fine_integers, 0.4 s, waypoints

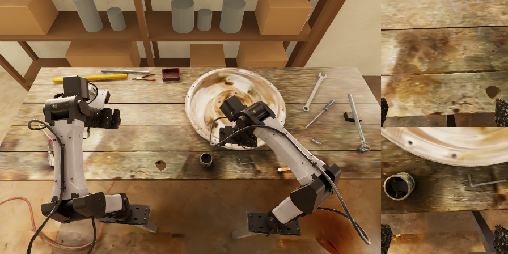R 257 -126 208, 16 1 -99, 0 -100 -1, 89. L 273 359 297, 44 0 -90, 1 -100 0, 94. Camera -114 27 930, 51 3 -86, 6 -100 0
25674,-12614,20830,-31252,-48,-2438,8872,27321,35881,29737,-30600,-121,-7100,9400

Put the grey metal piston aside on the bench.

25056,-2410,14936,-31402,572,49,8292,27321,35881,29737,-30600,-121,-7101,9400
